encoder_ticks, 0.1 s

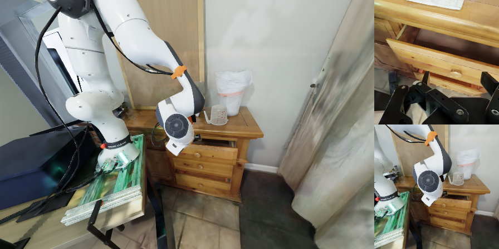R joints -18 11 -17 -149 63 124 20, 368 -91 -3, 28 66 -70, 94 -34 5, 88. Camera 232 -582 371, 24 86 -46, 94 -32 -10
1838,2174,1854,354,2760,3463,2270,88

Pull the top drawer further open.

1773,2434,1895,471,2978,3402,2147,88
